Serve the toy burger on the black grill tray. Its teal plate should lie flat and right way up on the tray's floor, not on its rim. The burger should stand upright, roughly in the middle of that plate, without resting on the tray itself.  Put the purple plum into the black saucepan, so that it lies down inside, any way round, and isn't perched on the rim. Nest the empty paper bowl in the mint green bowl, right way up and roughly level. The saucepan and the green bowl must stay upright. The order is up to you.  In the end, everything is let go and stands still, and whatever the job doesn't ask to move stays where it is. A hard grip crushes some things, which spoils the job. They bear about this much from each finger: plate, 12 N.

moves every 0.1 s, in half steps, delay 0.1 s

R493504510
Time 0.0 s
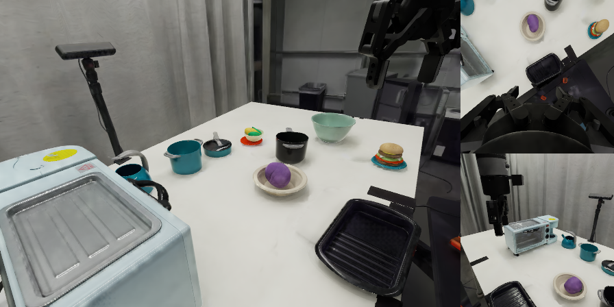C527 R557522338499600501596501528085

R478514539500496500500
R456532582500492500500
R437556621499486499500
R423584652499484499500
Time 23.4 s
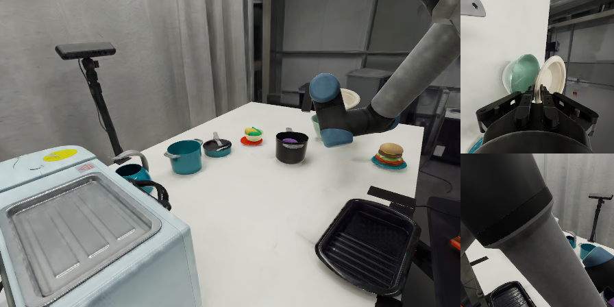C527 R590572469544547576523412541013

R496554502464500522500
R497550495464502522500
R498532493475502516500
R500508497491502508500
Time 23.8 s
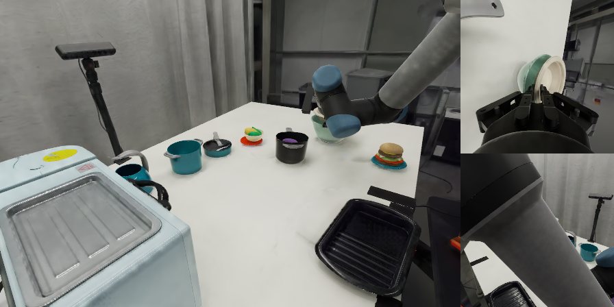C527 R590583469537567564532426559013

R499494501
R500488503
R500490503
R497490503
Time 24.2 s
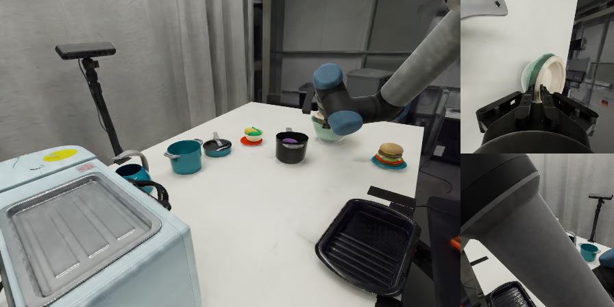C527 R590584468536570562534428561013

R497490503
R499492501
R500496500
hold
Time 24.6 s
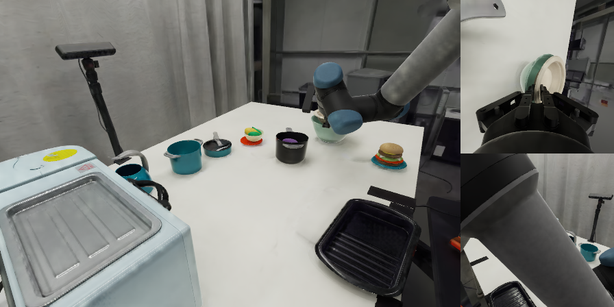C527 R590583469536569562535428560013

hold
hold
R500500500500500500510
R500500500500500500510
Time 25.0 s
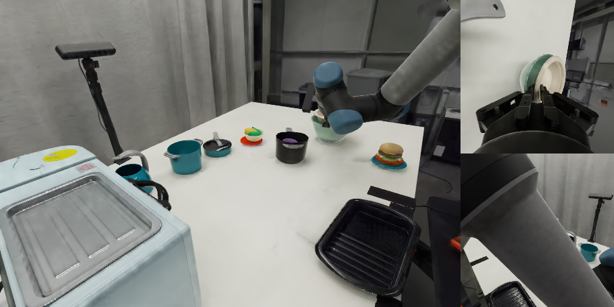C527 R590583469536569562535428560014

R500500500500500500510
hold
hold
hold
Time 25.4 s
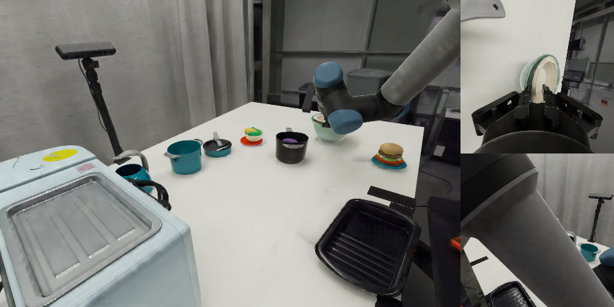C527 R590583469536569562535428560024

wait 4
R495494490
R489486482
R489484479
R488484481
R487486478
R486486480
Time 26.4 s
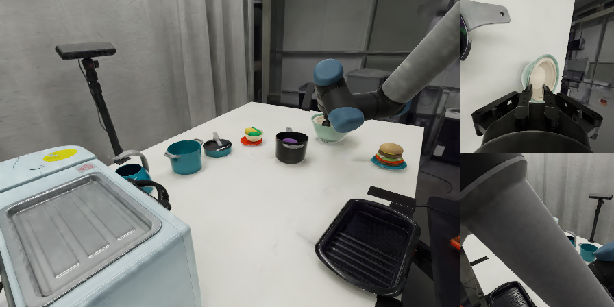C527 R588580465536569563535428560024

R489482482497500500540
R491476486497500500540
R492470485500500500540
R492474488500500500540
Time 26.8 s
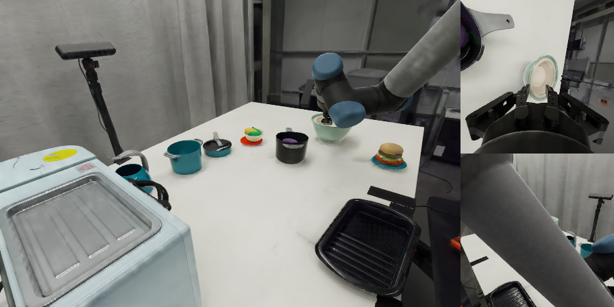C527 R586576462536570562535428561045

R494486492500500500534
R496494496500500500521
R499500499500500500509
hold
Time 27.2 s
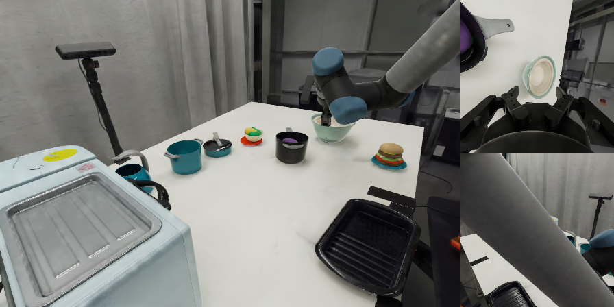C527 R585573461536570562535428560085

hold
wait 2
R505502497500502503500
R522506490502508510500
R548512479504520522500
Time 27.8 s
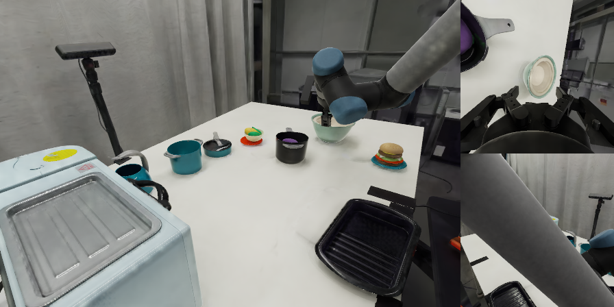C527 R586574461536570562536429560085

R572518465506530535500
R589522451505540545500
R599524438507548552500
R599524428507556558500
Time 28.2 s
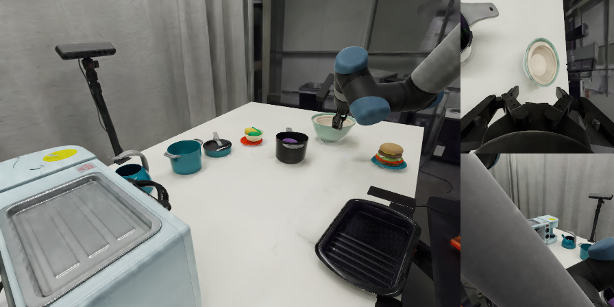C527 R598577454531576558561438548085

R596524417509560559500
R588524410508562560500
R576522407507560558500
R562518410507558555500
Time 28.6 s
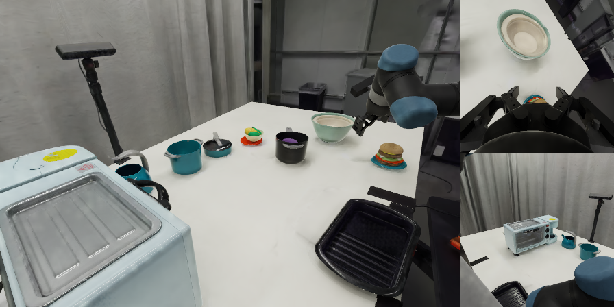C527 R615581439522583552592465517085

R549514418505554548500
R536512430505546542500
R524510446503536532500
R515506465503522521500
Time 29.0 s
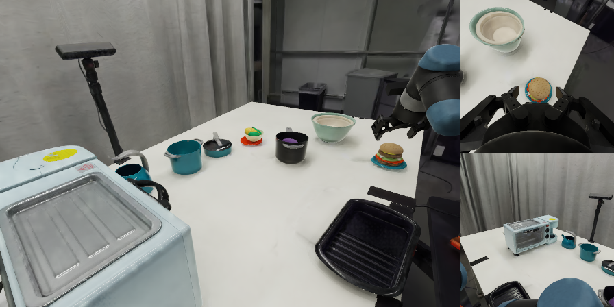C527 R623584425513586549599494485085

R508502485500510508500
R504502496
hold
hold
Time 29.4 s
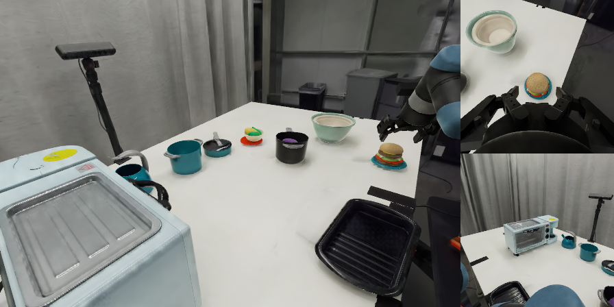C527 R624584422511586549598500478085

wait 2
R502524513
R506566538
R508584548
R505558531
R502520510
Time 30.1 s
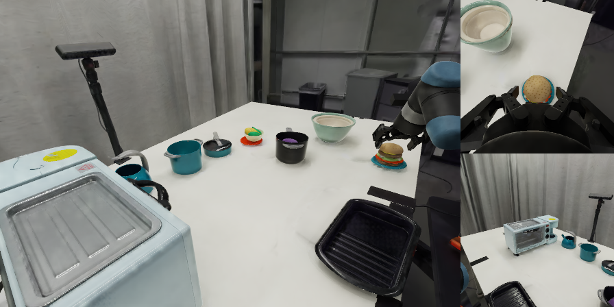C527 R625594428511587549597500478085

R499500501
hold
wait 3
R499498501500500500460
R500496500500500500460
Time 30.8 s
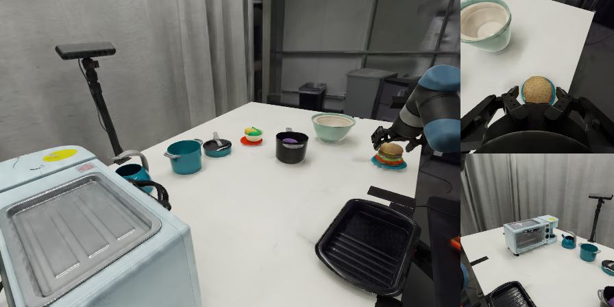C527 R625595428511587549598500478084

R500494500500500500460
R500492500500500500460
R500490500500500500460
R500488500500500500460
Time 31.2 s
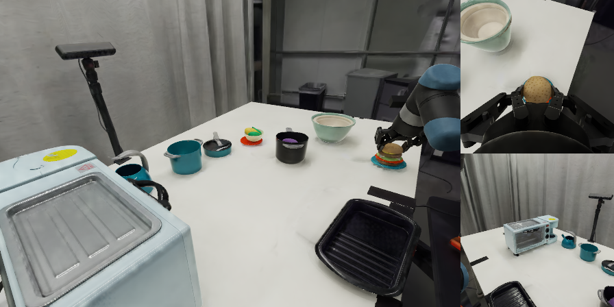C527 R625595428511587549598500478058

R500478500500500500460
R500470500
R501468501
R500480503
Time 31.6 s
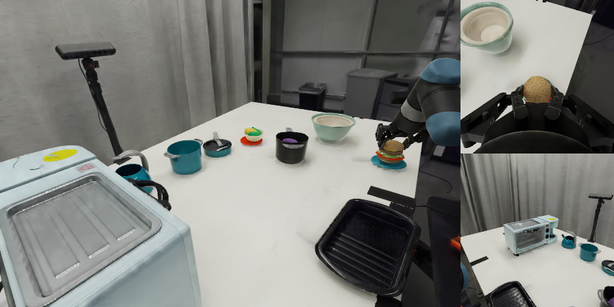C527 R625591428511587548597500478058

R500490503
R501496501
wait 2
R476498506
R419502516
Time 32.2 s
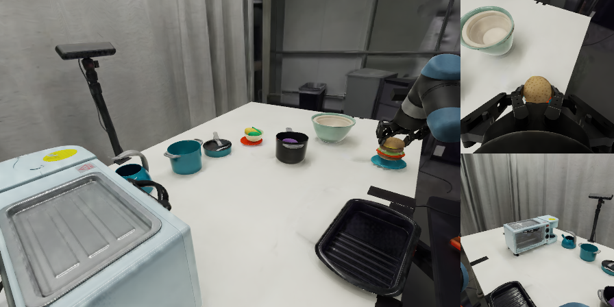C527 R625589428511587548597500478058

R343504523
R294508517
R291506503
R347506494
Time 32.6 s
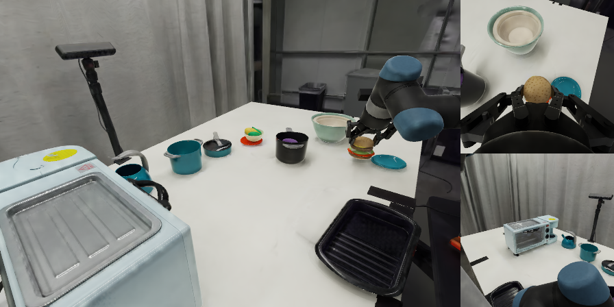C527 R598590432511587549597500478058

R422504494
R480506498
R499506499
R501506499
